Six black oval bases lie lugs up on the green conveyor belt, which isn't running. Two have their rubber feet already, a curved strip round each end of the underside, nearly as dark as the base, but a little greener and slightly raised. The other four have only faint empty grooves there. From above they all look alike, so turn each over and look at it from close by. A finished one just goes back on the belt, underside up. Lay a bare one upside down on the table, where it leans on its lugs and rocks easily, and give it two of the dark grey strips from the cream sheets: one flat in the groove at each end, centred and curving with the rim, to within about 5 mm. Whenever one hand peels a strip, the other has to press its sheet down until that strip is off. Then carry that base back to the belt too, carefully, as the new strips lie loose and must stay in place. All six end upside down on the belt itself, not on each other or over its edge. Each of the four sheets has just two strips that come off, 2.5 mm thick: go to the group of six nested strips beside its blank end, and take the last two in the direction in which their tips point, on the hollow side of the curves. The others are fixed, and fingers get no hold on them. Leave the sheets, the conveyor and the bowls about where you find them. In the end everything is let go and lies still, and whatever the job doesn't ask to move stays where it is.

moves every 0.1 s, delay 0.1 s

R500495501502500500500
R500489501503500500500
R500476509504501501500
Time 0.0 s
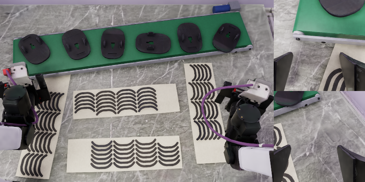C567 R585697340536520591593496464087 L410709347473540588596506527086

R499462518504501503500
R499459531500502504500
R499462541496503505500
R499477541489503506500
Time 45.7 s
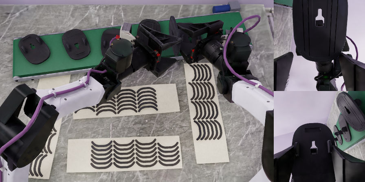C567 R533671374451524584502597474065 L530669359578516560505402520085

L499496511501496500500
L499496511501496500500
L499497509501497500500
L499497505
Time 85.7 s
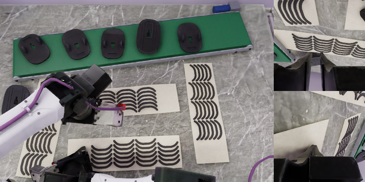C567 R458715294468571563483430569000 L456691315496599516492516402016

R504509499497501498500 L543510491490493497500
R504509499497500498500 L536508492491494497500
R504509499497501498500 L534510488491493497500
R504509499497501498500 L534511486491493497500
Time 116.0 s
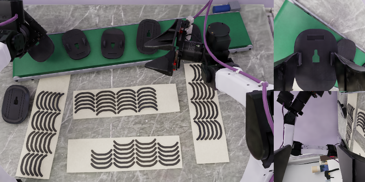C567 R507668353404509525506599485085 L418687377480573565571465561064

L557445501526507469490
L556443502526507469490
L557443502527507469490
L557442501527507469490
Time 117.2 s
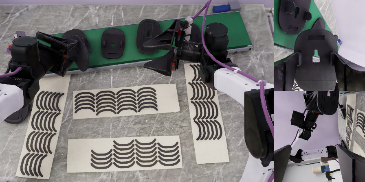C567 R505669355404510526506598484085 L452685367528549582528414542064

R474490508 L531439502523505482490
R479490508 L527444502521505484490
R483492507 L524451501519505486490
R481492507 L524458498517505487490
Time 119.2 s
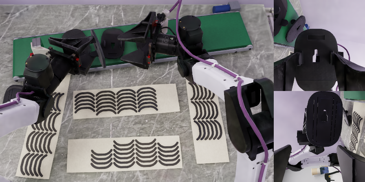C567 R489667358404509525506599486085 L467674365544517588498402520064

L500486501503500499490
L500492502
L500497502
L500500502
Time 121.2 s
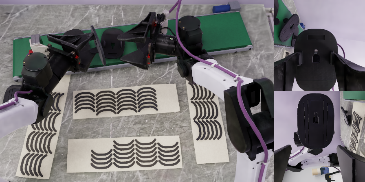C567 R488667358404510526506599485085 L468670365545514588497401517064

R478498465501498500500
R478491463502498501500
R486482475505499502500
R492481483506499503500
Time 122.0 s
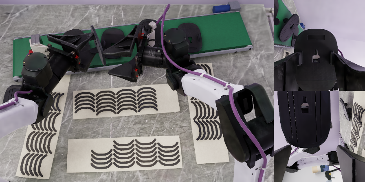C567 R479670348403512522508598483085 L468670365545514588497401517064

R493493506503499501500
R493496505
R494499504
R494501504500500500500
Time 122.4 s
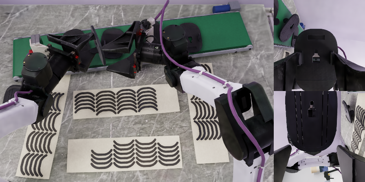C567 R478668351403510522507599486085 L468670365545514588497401517064

R494501505
R494500505
R493499506500501500500
R494499505
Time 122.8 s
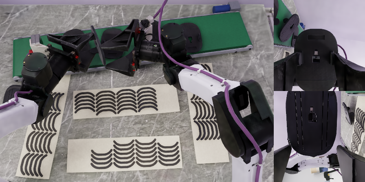C567 R477668353403510522507599486085 L468670365545514588497401517064

R495499503
R495500502
R496500500
R496500500
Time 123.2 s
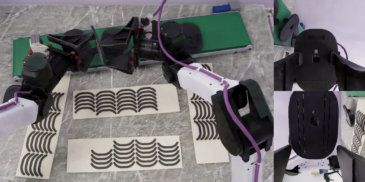C567 R477667354403509524506599487085 L468670365545514588497401517064

R496500499
R496500498
R497500498
R497500498
R497500498
R498500499
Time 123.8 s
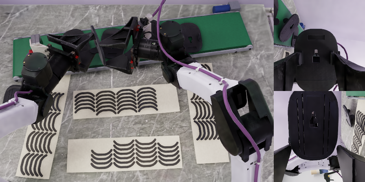C567 R476668354403510523507599486085 L468670365545514588497401517064

hold
hold
hold
R500500501500500500480
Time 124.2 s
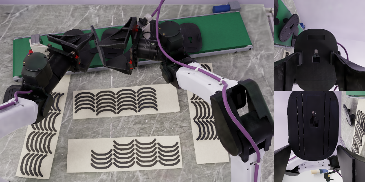C567 R476667354403510523507599486085 L468670365545514588497401517064

R500500501500500500480
R500500501500500500485
R501499500500500500486
R501499500500500500486 L500501500500500500522
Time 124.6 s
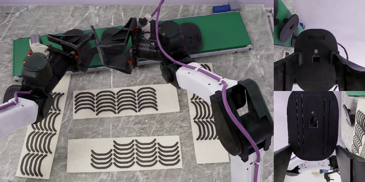C567 R476668354403510523507599486080 L467670365545513588497401517064

L500501500500500500522
L500500500500500500520
hold
L498500498
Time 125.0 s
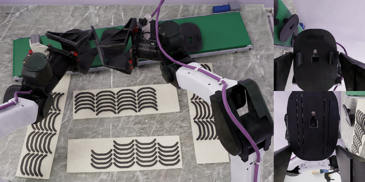C567 R476668354403510523507599485080 L467670365545513588497401517085

L496500497
R502498501 L491500492
R504498502 L486502487
R511498503501500499490 L485505482500502503500
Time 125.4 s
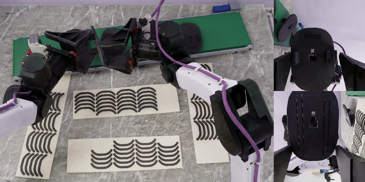C567 R476668354403510523507599485080 L466669364544512589497401516085

R516498503502500498490 L488505479501504505500
R529498502505502493490 L500509479503508511500
R541495499508503489490 L510513480504511516500
R550493492511503485490 L519519483505513520500
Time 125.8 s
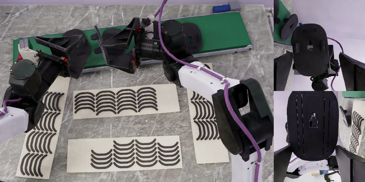C567 R479670356404514525510598485080 L462667359545511589499401513085

R553491484513503483490 L523524484504514522500
R544496482512501483490 L524525485503513521500
R543508482510502481490 L525527485503513521460
R544517483509502480490 L525527486504513522460
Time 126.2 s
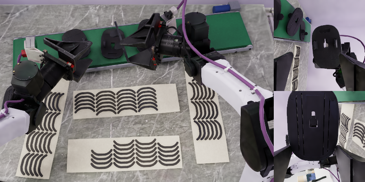C567 R492665355408522531521598494080 L466669356551512585514401506085

R543521483506503481490 L522525488504512520460
R546519484508503480490 L523526489504512521460
R547517483509503480490 L523527490504512522460
R543516483509503481490 L522526491503511521474
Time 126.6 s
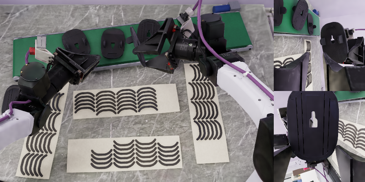C567 R505668352415536537540592501080 L472673352557516581531405497014

R546517482509503481490 L523526492504512521500
R547518483509503480490 L523526493504512522500
R543518484508502481490 L521526494504511521500
R545518484509503481490 L522528493504511522500
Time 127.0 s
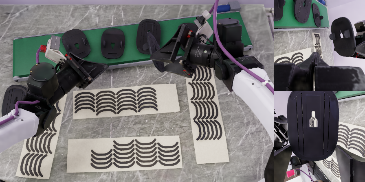C567 R518670349424547544555583506080 L479676349562520576545412487000

R546519483509503480490 L521530494504511522500
R544519483508503481490 L519529495503509521500
R546519484508503481490 L519530495504509522500
R546519485509502480490 L519531495504509523500
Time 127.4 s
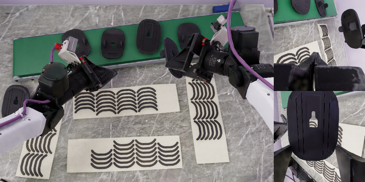C567 R530673345435555552569572510080 L485680346566526570556421476000

R543520484508502481490 L517530496504509521500
R544521484508502481490 L518531495504509522500
R545520484509503480490 L517532494504509523500
R543520486508503481490 L517530495504509522500
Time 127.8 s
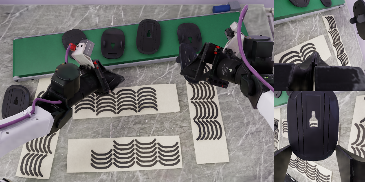C567 R542677342447561559580558512080 L491685343568532566565432466000

R544520486509503481490 L516532495504509521500
R545520487509502480490 L513535496504508520500
R543520488509502481490 L511535496503507518500
R544519490510502481490 L509534497502506516500
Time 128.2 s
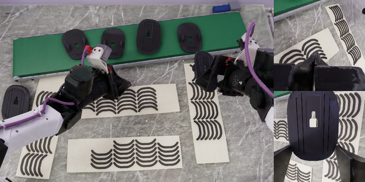C567 R555683338461565565590543511080 L496690341568539563571445457000

R544518492511502480490 L507530499502505513500
R542517492511502481490 L505526501502504511500
R542519493512502481490 L504523501501503508500
R543520494512502481490 L504519502501502506500
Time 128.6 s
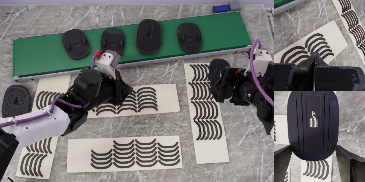C567 R567688335474566570596527510080 L498696339566544560574453453000

R542520494512502481490 L504515502501501505500
R539523496512502482490 L504513502501501504500
R533524498511501483490 L504511501501501504500
R527521499510500486490 L503510502501502503500
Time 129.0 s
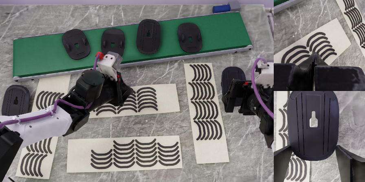C567 R579696331487564575599511508080 L498698340566545561575454452000

R519519502508500489490 L503511501500502504500
R513519503507500492490 L503511501500502503500
R508520502505499495490 L502510501500501503500
R506519500504499496490 L502504501
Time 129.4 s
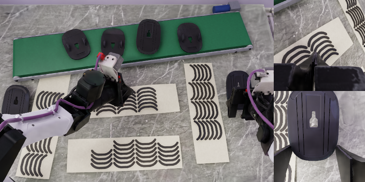C567 R584702331493561579600502507080 L498700340565546560576456452000

R505511501504500497490 L502499501
R503509501503499497490 L501497502
R502509499503499498490 L500498501
R502513497
